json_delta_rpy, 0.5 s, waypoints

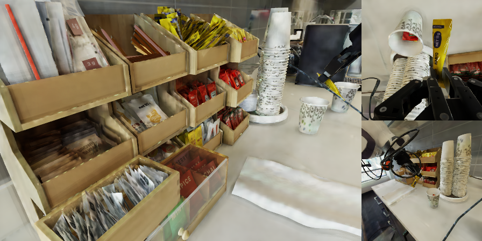R 465 -244 215, 53 -23 -82, 25 96 -11, 16. Camera 410 501 375, 56 -71 -42, -79 -61 -2

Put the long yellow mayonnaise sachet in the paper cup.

{"arm": {"position": {"x": 33.9, "y": -81.1, "z": -1.9}, "rotation": {"roll": 0.6, "pitch": -16.4, "yaw": -12.6}, "grip": 0.03}}
